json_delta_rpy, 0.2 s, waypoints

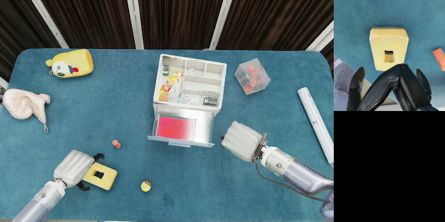R 411 -240 156, -8 -9 -99, 51 85 -11, 25, tips -24 98 108, -43 122 132, -38 81 81, -50 80 67, -57 81 48. L 318 227 70, -16 -47 -87, 94 -34 1, 95, tips 21 73 137, 31 154 143, 32 78 86, 43 79 71, 57 78 60. Camera 244 -17 863, 36 0 -93, 2 -100 0

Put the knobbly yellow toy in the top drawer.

{"right": {"position": {"x": 36.4, "y": 28.9, "z": 35.0}, "rotation": {"roll": -10.6, "pitch": -8.3, "yaw": 6.9}, "grip": 0.00, "thumb": {"thumb_x": 0.0, "thumb_y": 0.0, "thumb_z": 0.1}, "index": {"index_x": 0.0, "index_y": -0.1, "index_z": 0.0}}, "left": {"position": {"x": 0.0, "y": -0.1, "z": 0.0}, "rotation": {"roll": -0.1, "pitch": 0.0, "yaw": 0.0}}}
